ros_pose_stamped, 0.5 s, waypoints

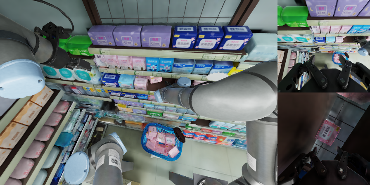R 756 -138 69, 99 2 -12, 10 47 88, 77. L 375 360 427, 47 -1 -88, -1 -100 0, 88. Camera 73 -4 764, 52 19 -83, 20 -98 -10
right_pose: {position: {x: 0.7561, y: -0.1383, z: 0.0691}, orientation: {x: 0.379, y: 0.646, z: 0.349, w: 0.564}}
right_gripper: {position: 0.0767}
left_pose: {position: {x: 0.3754, y: 0.3595, z: 0.4268}, orientation: {x: 0.970, y: -0.002, z: 0.244, w: 0.002}}
left_gripper: {position: 0.0876}

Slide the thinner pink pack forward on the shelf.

right_pose: {position: {x: 0.7559, y: -0.1436, z: 0.0674}, orientation: {x: 0.385, y: 0.642, z: 0.343, w: 0.567}}
right_gripper: {position: 0.0769}
